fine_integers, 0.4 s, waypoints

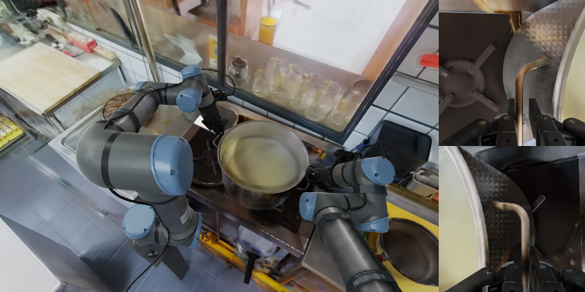R 455 -127 194, 18 41 -89, -2 -91 -42, 9. L 471 276 195, 0 -42 -91, -2 -91 42, 16. Camera -88 -62 1006, 50 31 -81, 53 -85 0
45500,-12716,19440,-26946,823,-2432,886,47053,27563,19451,27085,-294,42,1634

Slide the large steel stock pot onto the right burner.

45584,-13117,19619,-26947,853,-2481,0,46978,27077,19355,27061,-320,3,1545
